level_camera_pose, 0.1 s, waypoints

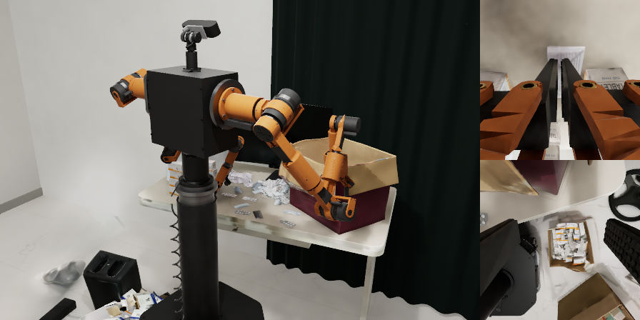R 383 703 1516, 15 97 20, 76 1 -65, 73. L -136 893 1920, -40 91 10, -26 -1 -97, 3. Camera 918, 0 34 94, 100 0 0
R596676629515597520576501435073 L466723730460591510474499403003

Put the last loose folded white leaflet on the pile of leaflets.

L466724730459591510474499403005
